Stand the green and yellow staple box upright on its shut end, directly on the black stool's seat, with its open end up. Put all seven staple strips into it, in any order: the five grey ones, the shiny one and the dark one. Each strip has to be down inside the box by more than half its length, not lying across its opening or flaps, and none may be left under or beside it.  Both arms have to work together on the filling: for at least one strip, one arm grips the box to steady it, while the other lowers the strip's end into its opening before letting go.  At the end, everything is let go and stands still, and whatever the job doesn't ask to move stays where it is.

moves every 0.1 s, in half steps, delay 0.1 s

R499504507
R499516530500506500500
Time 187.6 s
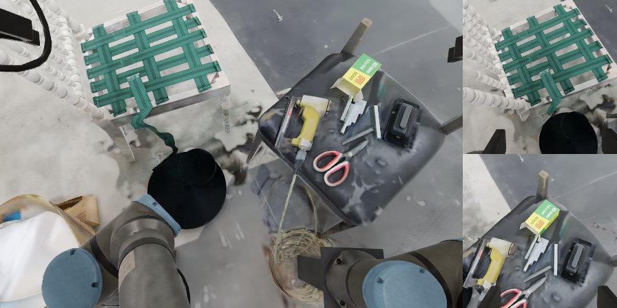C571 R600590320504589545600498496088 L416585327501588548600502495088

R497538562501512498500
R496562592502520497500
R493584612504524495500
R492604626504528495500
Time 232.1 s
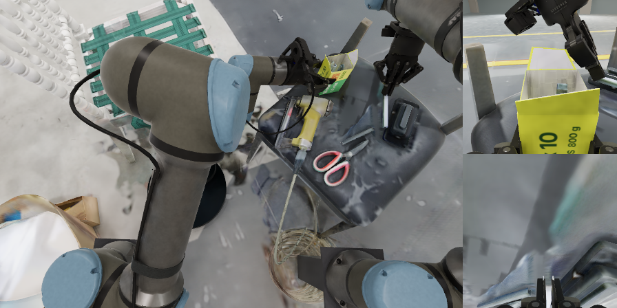C571 R617676358496587451600500493008 L578673372592534520521500402054

R418372575564476503492
R402340575576470504492
R394324566577468505492
R399326547572472506492
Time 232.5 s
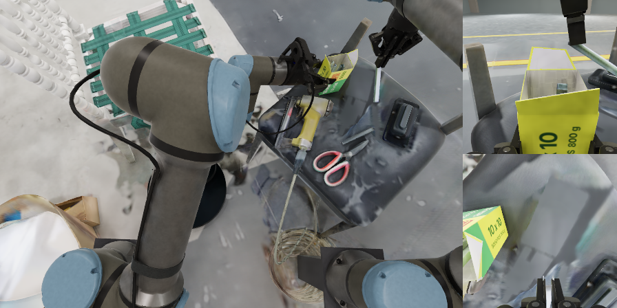C571 R601650371499600492599502511008 L578673372592534520521500402054

R415350530559478506492
R444398512540484504492
R473452504519492502492
R494488501
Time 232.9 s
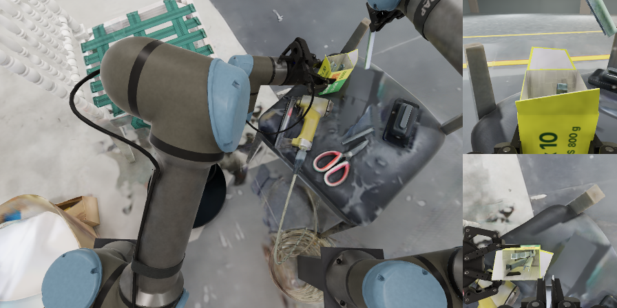C571 R589630375496598520598500522008 L578673372592534520521500402054

hold
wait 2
R490500503504500501492
R478500505509500502492
R469502506512500502492
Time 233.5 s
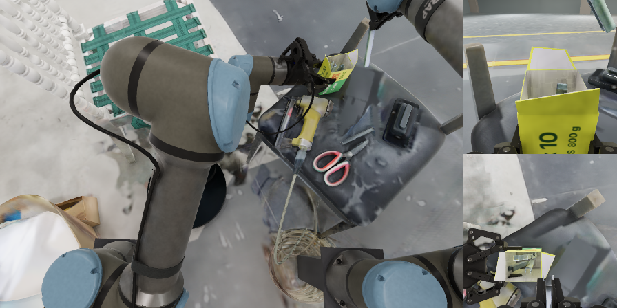C571 R588630375495597522598500522008 L578673372592534520521500402054

R469500506512500502492
R469504506513500503492
R468504505513500503492
R469508504515500504492
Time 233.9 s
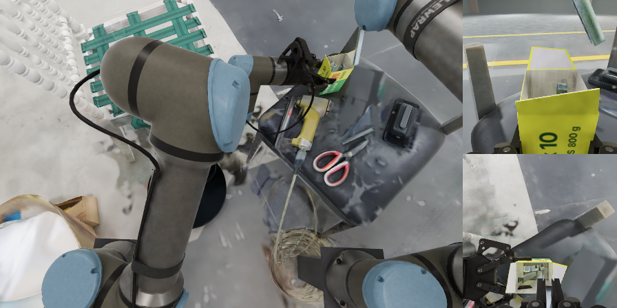C571 R582631376494595530598500522008 L578673372592534520521500402054

R472508503515498504492
R478516503518498504492
R482520501520500503492
R491526495519500502492
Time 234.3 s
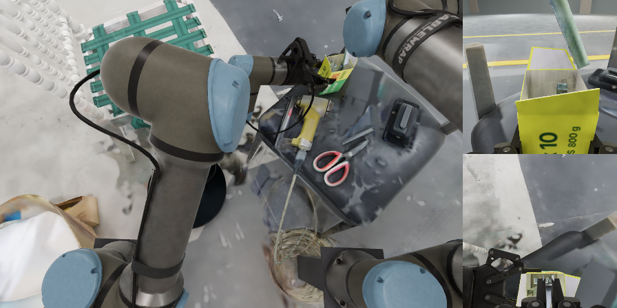C571 R578633377492592539598499522008 L578673372592534520521500402054

R496526492516500502492
R502526488513500503492
R502524488510500503492
R503524487510500503492
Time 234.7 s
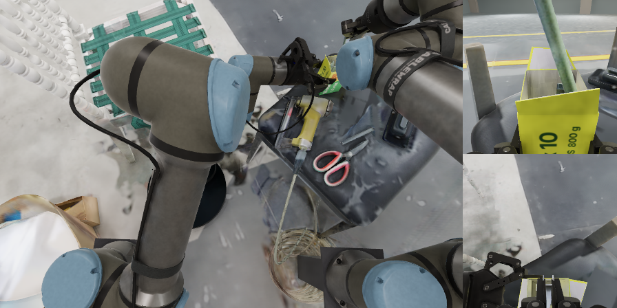C571 R578638375490587547598499522008 L578673372592534520521500402054

R502526488509500502492
R503528490509500502492
R502528491507500501492
R501530493506500502492
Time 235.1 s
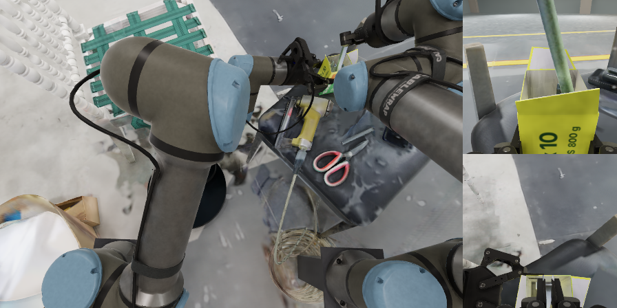C571 R578643374489585552598499522008 L578673372592534520521500402054

R502532491504500501492
R501530493504500501492
R502530494
R501530496504500501492
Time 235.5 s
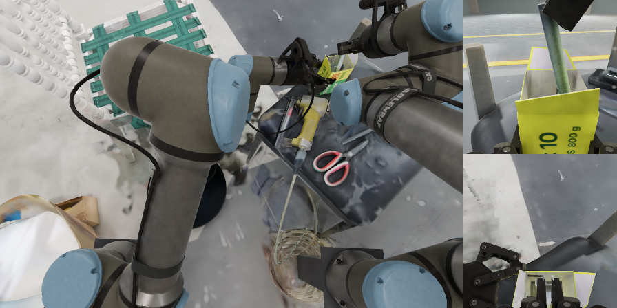C571 R578648372489583554598499522008 L578673372592534520521500402054

R501532496
R499532494504500501492
R501532496
R501530496504500501492
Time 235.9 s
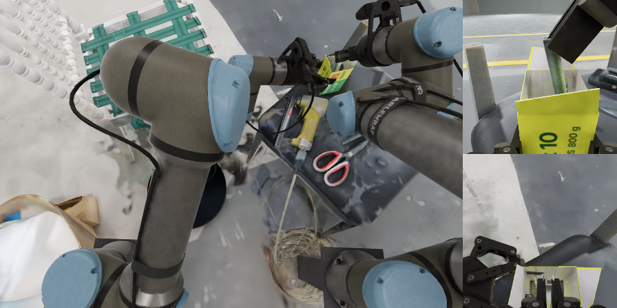C571 R578654372488582556598499522008 L578673372592534520521500402054

R500528497
R500518497502500501516
R500508500500500500516
R500500500500500500516
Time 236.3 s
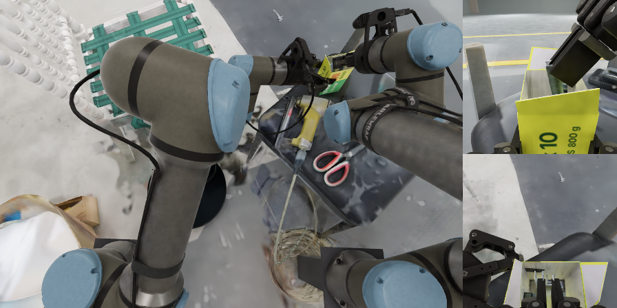C571 R578657371488581557598500522017 L578673372592534520521500402054

R500500500500500500506
R500490497
R501478496
R503468492496504499500
